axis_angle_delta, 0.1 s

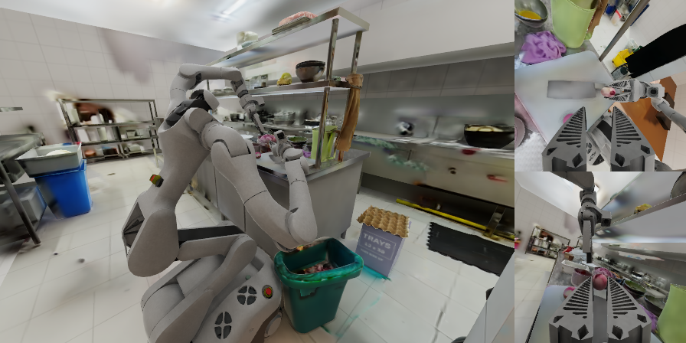R 465 62 157, 48 88 6, 82 -47 34, 31. L 453 153 205, 7 -59 -81, -56 -69 46, 63. Camera -283 -690 352, 60 72 -34, 77 -64 -1

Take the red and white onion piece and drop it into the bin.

right position: -0.3 -3.2 -1.5; rotation: 0.00 0.74 -0.67 5.3; gripper: 2.5
left position: -1.1 2.2 0.8; rotation: -0.59 0.40 0.70 0.3; gripper: 6.4
